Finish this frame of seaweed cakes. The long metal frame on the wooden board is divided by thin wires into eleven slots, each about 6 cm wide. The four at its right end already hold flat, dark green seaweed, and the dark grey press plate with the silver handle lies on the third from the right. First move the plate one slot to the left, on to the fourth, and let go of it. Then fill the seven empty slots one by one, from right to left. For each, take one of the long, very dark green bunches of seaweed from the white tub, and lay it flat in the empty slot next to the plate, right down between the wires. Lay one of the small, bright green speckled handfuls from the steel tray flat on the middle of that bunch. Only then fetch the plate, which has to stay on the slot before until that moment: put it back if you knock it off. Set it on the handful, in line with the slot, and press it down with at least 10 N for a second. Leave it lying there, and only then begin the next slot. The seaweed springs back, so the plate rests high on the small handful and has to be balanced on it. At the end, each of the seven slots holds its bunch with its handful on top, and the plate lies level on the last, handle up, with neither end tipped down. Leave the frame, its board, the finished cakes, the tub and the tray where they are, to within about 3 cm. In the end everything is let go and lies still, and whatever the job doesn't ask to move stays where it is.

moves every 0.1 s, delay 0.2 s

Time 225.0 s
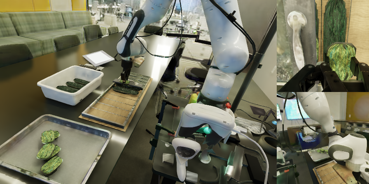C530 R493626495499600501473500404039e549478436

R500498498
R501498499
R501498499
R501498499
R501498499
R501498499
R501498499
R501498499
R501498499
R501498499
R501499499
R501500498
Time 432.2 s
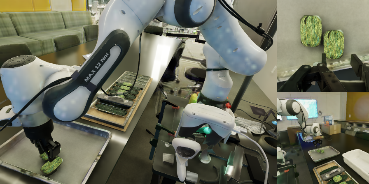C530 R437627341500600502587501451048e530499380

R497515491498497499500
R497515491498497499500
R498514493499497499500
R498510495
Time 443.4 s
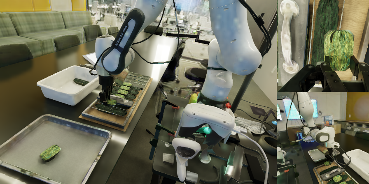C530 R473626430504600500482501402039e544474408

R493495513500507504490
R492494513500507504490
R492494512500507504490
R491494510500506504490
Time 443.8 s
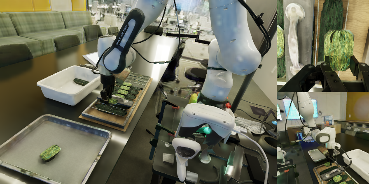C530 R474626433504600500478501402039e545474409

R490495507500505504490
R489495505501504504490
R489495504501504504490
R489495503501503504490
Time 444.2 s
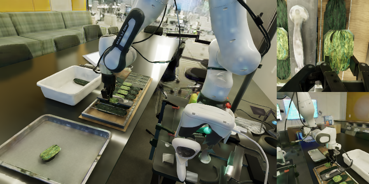C530 R475626435503600500475500403039e545474410

R489495503501503504490
R491495503500502503490
R494497502
R496498501
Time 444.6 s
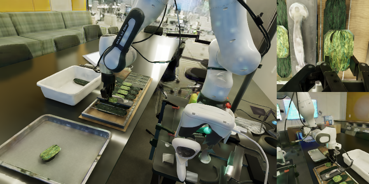C530 R474625436501600500473500404039e545473410

R497500500
R498501500
R498501500
R498501501
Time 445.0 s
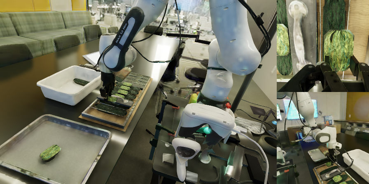C530 R473625436500600500472500404039e545473410

R499501501
hold
hold
hold
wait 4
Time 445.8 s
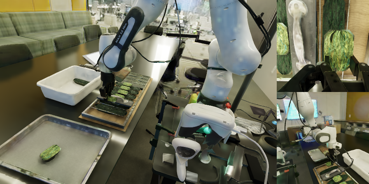C530 R472624436500600500472500404039e545473410

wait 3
R501511500501501499490
R503518500
R503523500
R501519500
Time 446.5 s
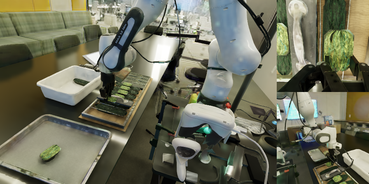C530 R473625436500600500473500404038e545474410

R500517499
R499514498
R498512498
R498511498
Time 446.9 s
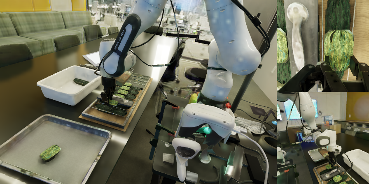C530 R474631436502600501472501404038e541477410

R498510498500501501490
R499510498
R499510498
R499508498
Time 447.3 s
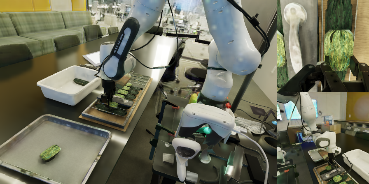C530 R475634436502600501472502404038e540479410

R498505498
R497503499
R497501499
R497500498
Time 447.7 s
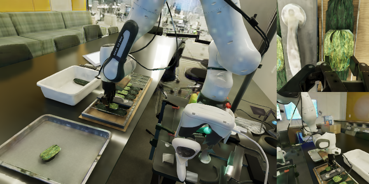C530 R475637436502600501472502404038e538480410

R498500498
R499500498
hold
hold
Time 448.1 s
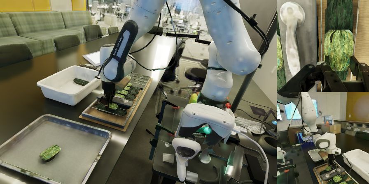C530 R474637436502600501471501404038e538480410

R501500500501500500514
R501500500501500500510
R502500499501500500510
R502499499
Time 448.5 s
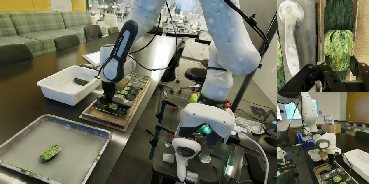C530 R474637436501600501471501404038e538480411

R502494499
R502488499
R501478499
R502469499
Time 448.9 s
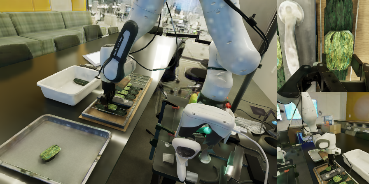C530 R474637436501600501471501404048e538480410

R504462500
R508458501
R514464509
R519471517
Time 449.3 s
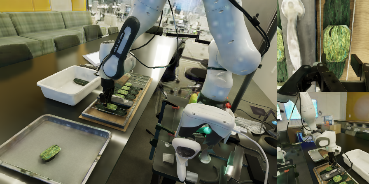C530 R472631436499600502472501404048e541477410

R522480523499500498500
R524487527
R523491529498498498500
R522493530498498498500
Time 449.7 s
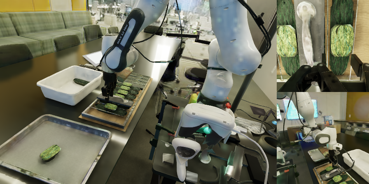C530 R475625441499600502470501405048e546473411

R516492520498498499500
R513498514
R510502508
R509505506
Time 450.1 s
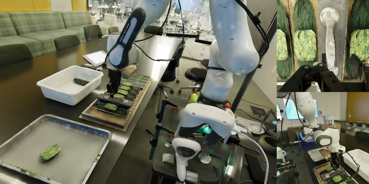C530 R479625449499600501470501405048e547472414

R506508504
R503509503
R501511501
R499511500
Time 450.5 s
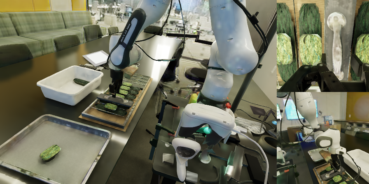C530 R482627452500600501471501404048e547473416

R499511501
R498511501
R497508502
R497505503
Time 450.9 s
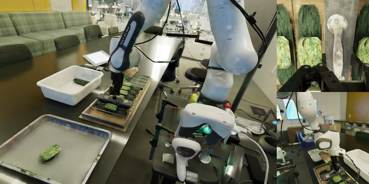C530 R483630451500600500471501404048e545474417

R496502503
R495501503
R495500502
R495500502
